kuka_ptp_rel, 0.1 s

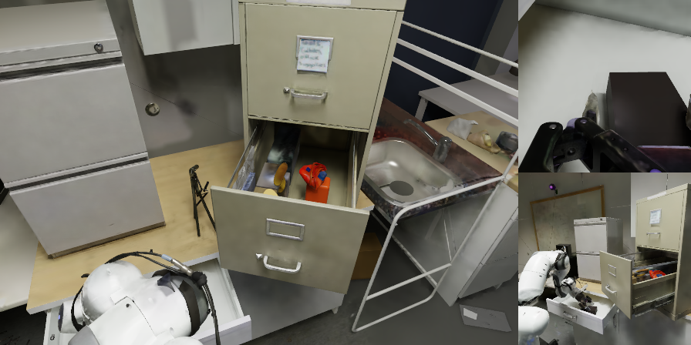R joints 22 41 7 -107 -62 110 -38, 566 97 -89, 17 -77 -61, -96 -27 7, 83. Camera -53 4 929, 75 -23 -63, -30 -95 -1

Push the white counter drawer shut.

PTP_REL {A1 -0.04, A2 -0.73, A3 0.14, A4 -0.34, A5 0.23, A6 -0.26, A7 -0.35}
GRIP(82.8)
